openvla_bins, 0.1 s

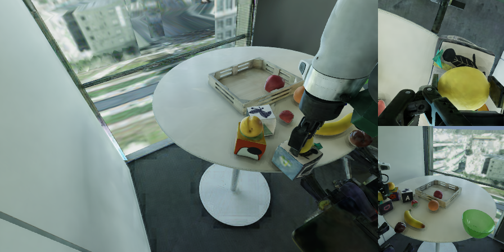R 293 46 473, 12 71 70, -75 52 -40, 64. Camera 496, -12 -71 -70

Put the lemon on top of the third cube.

128 128 128 128 128 128 71
